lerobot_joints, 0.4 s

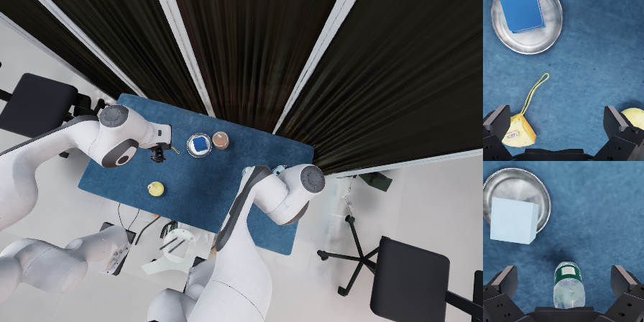R joints -8 4 -10 -126 8 126 41, 507 -396 220, -2 11 -99, -95 32 5, 85. L joints -1 1 -16 -129 0 130 7, 500 101 222, 0 0 -100, -93 -37 0, 85. Camera 418 -278 1002, 17 6 -98, 33 -95 0
{"right_j1.pos": -8.1, "right_j2.pos": 3.8, "right_j3.pos": -10.1, "right_j4.pos": -125.6, "right_j5.pos": 8.0, "right_j6.pos": 126.4, "right_j7.pos": 40.9, "right_grip.pos": 100, "left_j1.pos": -0.7, "left_j2.pos": 1.2, "left_j3.pos": -15.8, "left_j4.pos": -129.3, "left_j5.pos": 0.3, "left_j6.pos": 130.3, "left_j7.pos": 6.7, "left_grip.pos": 100}

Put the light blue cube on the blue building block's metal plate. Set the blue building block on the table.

{"right_j1.pos": -11.3, "right_j2.pos": 19.3, "right_j3.pos": -10.4, "right_j4.pos": -112.2, "right_j5.pos": 14.3, "right_j6.pos": 126.8, "right_j7.pos": 38.9, "right_grip.pos": 100, "left_j1.pos": -4.4, "left_j2.pos": 16.0, "left_j3.pos": -15.7, "left_j4.pos": -116.0, "left_j5.pos": 6.0, "left_j6.pos": 131.1, "left_j7.pos": -7.1, "left_grip.pos": 100}
